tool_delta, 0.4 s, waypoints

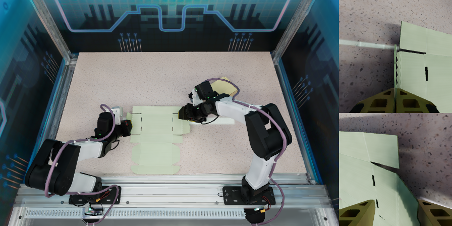R 68 899 496, -57 81 15, 82 56 10, 39. L -189 911 475, 36 61 70, 90 -42 -9, 1. Camera 946, 0 86 50, 100 0 0

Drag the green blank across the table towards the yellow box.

R501489507499502500499 L500500500500500500499
